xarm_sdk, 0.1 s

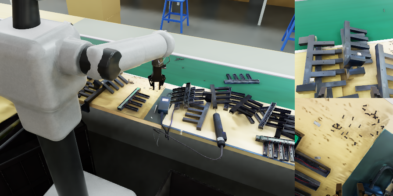R 540 -180 65, -3 -1 -100, 51 -86 -1, 23. L 465 237 194, 81 -11 -58, -14 -99 -1, 70. Camera -500 -600 836, 73 33 -60, 41 -91 0
right.set_servo_cartesian([539.5, -179.9, 65.0, -179.4, 1.9, 30.6])
right.set_gripper_position(280)
left.set_servo_cartesian([464.7, 237.0, 194.0, -178.9, -54.6, -8.9])
left.set_gripper_position(850)

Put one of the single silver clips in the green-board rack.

right.set_servo_cartesian([538.7, -162.0, 59.2, -180.4, 1.8, 18.7])
right.set_gripper_position(262)
